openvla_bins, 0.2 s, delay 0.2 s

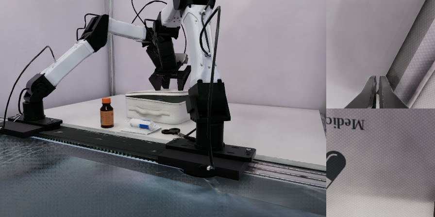R 27 -68 1020, 21 80 57, 88 9 -46, 85. L 21 -91 1200, 54 84 10, -12 19 -97, 0. Camera 237, 0 -98 -19

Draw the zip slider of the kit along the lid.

128 128 128 128 128 128 254 128 127 128 128 128 128 0
